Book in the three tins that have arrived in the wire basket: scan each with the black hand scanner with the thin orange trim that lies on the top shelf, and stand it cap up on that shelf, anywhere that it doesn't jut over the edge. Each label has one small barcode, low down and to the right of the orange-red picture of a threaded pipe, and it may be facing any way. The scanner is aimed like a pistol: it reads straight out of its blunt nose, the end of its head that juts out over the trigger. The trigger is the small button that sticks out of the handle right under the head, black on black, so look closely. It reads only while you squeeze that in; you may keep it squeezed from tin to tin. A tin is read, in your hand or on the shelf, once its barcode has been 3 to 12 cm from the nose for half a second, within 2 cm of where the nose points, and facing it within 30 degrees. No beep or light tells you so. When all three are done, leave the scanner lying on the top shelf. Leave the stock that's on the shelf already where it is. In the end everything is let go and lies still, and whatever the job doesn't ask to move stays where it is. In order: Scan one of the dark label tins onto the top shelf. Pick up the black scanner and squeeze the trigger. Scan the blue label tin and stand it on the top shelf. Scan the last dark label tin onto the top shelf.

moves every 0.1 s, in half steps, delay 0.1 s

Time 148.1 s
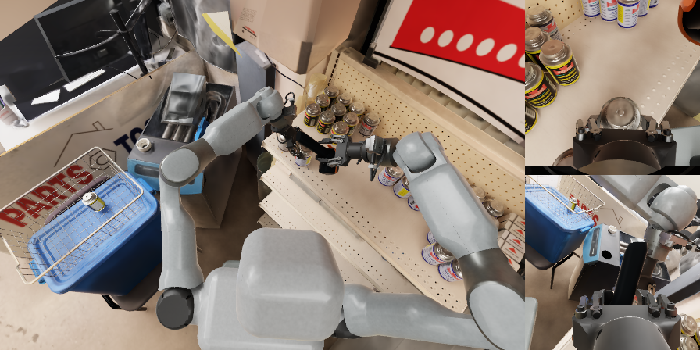C562 R542683368437565541515458590053e604621247 L542722392556583490482501402085e439658337

L504496500500500498507
L504496500
L502496502
L502496502
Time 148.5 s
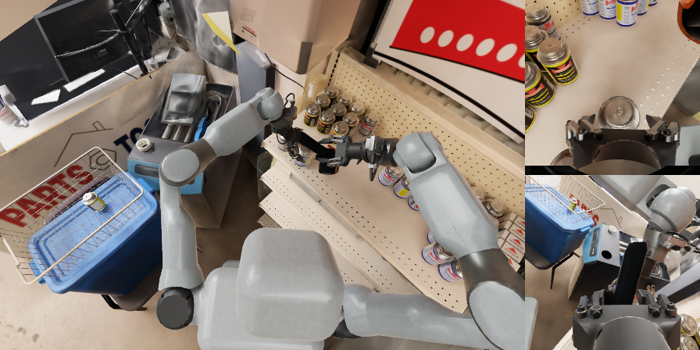C562 R542683368437565541515458590053e604621247 L542721391556582490482501402088e437657336

L483476504
L465454504
L436434497500498500500
L417430485
L416454477500494502500
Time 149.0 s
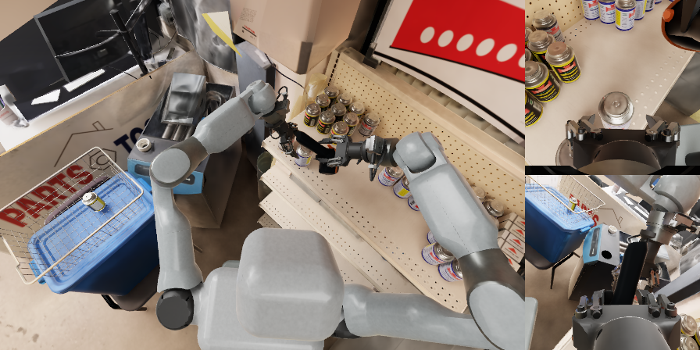C562 R542683368437565541515458590053e604621247 L529709391557582491484501401088e429652332

L428482474498490504500e436460461
L433498469497490506500e444462460
L452500479499494506500
L451504485500490504500
